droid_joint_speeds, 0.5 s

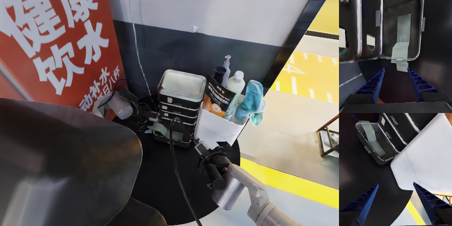R joints -37 -75 58 -121 -17 37 -69, 440 -204 151, 67 34 -66, 72 -50 48, 99. L joints -41 30 -24 -79 41 69 145, 513 135 86, 38 -30 -88, -93 -16 -34, 68. Camera 55 -162 895, 56 22 -80, 37 -93 0

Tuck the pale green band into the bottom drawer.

[0.00, 0.00, 0.00, 0.00, 0.00, 0.00, 0.00, 0.03, -0.06, -0.01, -0.25, 0.24, 0.05, -0.28, -0.06, 0.36]
